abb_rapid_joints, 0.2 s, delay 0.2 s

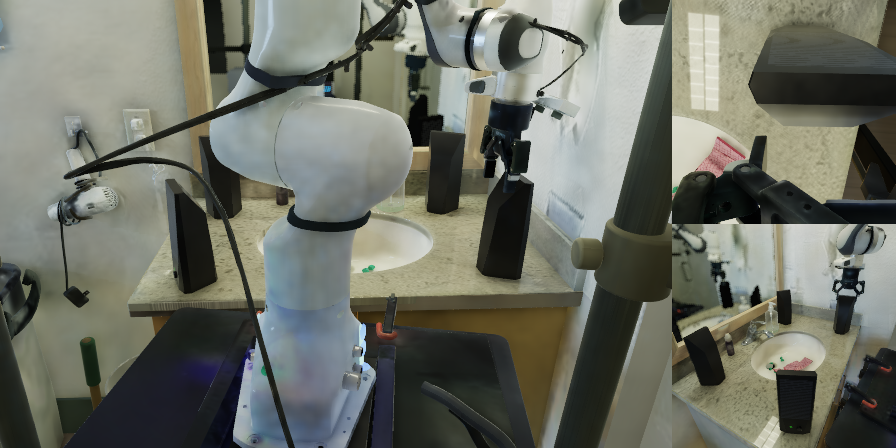R joints -25 4 -11 -132 2 133 -145, 415 -294 194, -2 4 -100, -96 -29 1, 87. Camera -564 -122 526, 90 14 -40, 15 -99 0
MoveAbsJ [-25.2,4.0,-10.6,-131.7,2.1,133.3,-145.2], vmax, fine, tool0;
g_MoveTo 87.4;

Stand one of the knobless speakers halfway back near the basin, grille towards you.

MoveAbsJ [-25.1,6.6,-10.8,-131.9,2.4,137.7,-144.1], vmax, fine, tool0;
g_MoveTo 87.6;
